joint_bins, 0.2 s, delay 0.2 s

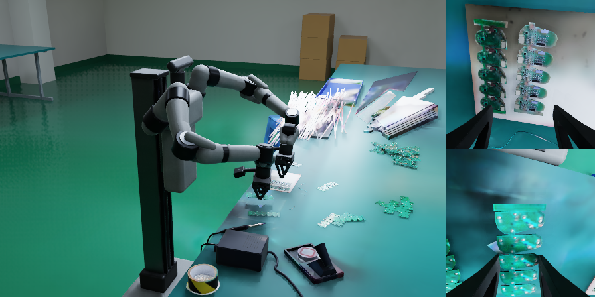R joints -47 47 -53 -104 -35 -59 -70, 409 -86 45, -10 16 -98, -18 97 18, 36. L joints -62 47 -67 -91 -36 -53 -57, 452 127 51, -4 -13 -99, -1 99 -13, 57. Torso joints 518. Base. Camera 800 -1645 819, -31 89 -34, 94 33 0

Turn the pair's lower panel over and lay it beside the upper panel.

128 130 131 137 149 127 136 0 132 132 133 139 146 117 137 166 128 128 128 128
